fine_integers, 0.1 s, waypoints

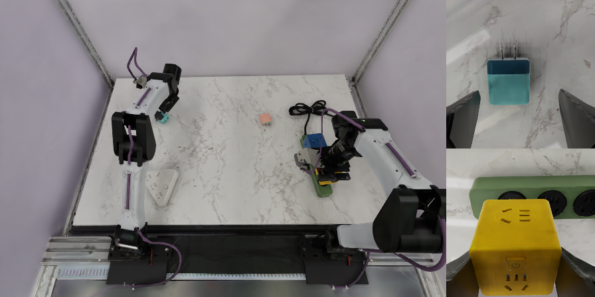R 229 -314 105, -1 17 -99, 99 11 1, 60. L 534 294 55, 31 53 -79, 87 -49 2, 71. Camera -111 15 855, 50 3 -87, 1 -100 -3
22866,-31380,10491,-20083,-22485,-1875,5969,53363,29390,5468,-23291,-13675,-8192,7070

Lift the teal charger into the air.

22487,-31506,9848,-20139,-22327,-1884,1833,53361,30313,3858,-23411,-13432,-8132,7044
